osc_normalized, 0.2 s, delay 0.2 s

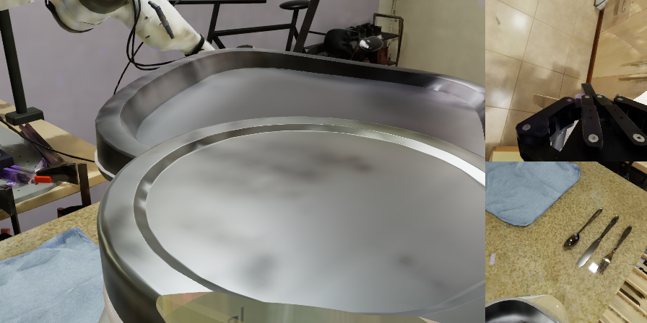R 331 769 -47, 32 48 -82, 87 20 45, 0. Camera 1087 -305 530, -62 66 -42, 73 68 0

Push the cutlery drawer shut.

[-0.007, -0.190, 0.003, -0.192, 0.020, -0.088, 1.00]
